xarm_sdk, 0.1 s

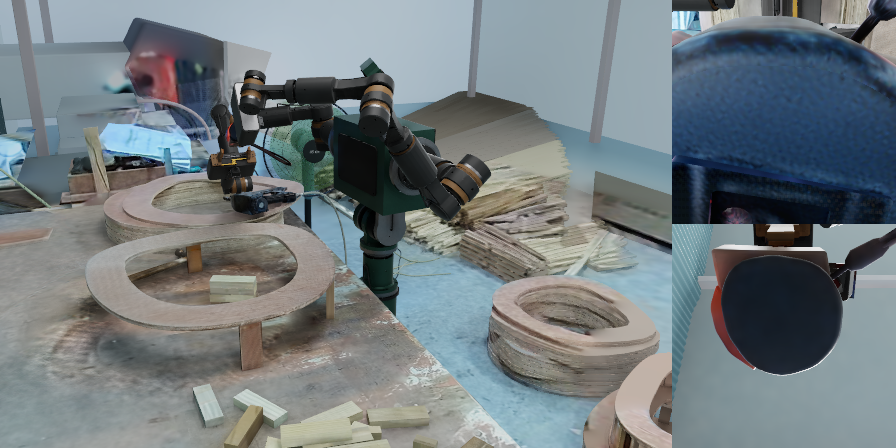R 430 -113 410, 11 78 61, -99 13 1, 72. L 440 -39 479, -9 -78 -62, 8 62 -78, 63. Base. Head -25 40. Camera 989 1625 841, -43 -84 -34, -89 46 0
right.set_servo_cartesian([429.7, -113.0, 409.7, 0.8, 52.1, 83.2])
right.set_gripper_position(849)
left.set_servo_cartesian([439.5, -39.2, 478.9, -128.6, 0.3, 173.2])
left.set_gripper_position(748)
base.move(0.0, 0.0, 0.0)
head.move(-25.0, 39.9)

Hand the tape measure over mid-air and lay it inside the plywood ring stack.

right.set_servo_cartesian([437.5, -92.3, 436.2, 1.1, 52.4, 83.5])
left.set_servo_cartesian([439.3, -39.3, 479.1, -128.6, 0.3, 173.2])
left.set_gripper_position(263)
